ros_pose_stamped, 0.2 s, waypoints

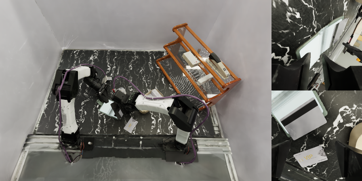R 187 20 52, 34 25 -91, 55 -84 -2, 91. L 276 153 27, -33 -71 -62, -22 -58 78, 22. Camera -179 -40 931, 51 0 -86, 1 -100 1
right_pose: {position: {x: 0.1868, y: 0.0195, z: 0.0522}, orientation: {x: -0.936, y: -0.276, z: -0.204, w: 0.073}}
right_gripper: {position: 0.0911}
left_pose: {position: {x: 0.2759, y: 0.1531, z: 0.0270}, orientation: {x: 0.883, y: -0.172, z: -0.102, w: 0.424}}
left_gripper: {position: 0.0217}

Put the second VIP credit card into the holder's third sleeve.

right_pose: {position: {x: 0.1936, y: 0.0334, z: 0.0734}, orientation: {x: -0.880, y: -0.377, z: -0.257, w: 0.131}}
right_gripper: {position: 0.0920}
left_pose: {position: {x: 0.2787, y: 0.1548, z: 0.0253}, orientation: {x: 0.888, y: -0.184, z: -0.096, w: 0.411}}
left_gripper: {position: 0.0218}
